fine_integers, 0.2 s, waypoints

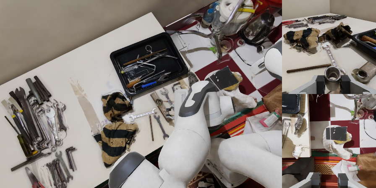R 219 -573 297, -1 1 -100, -6 -100 0, 23. L 279 -195 81, 42 68 -60, 84 -54 -2, 19. Camera 170 18 1015, 26 -15 -95, -50 -87 0
21925,-57280,29745,-31356,883,230,2266,27892,-19537,8056,-21716,-11752,-10774,1932

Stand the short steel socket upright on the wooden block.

21931,-57296,29754,-31364,906,255,2287,28724,-20081,5458,-21419,-11759,-11158,0
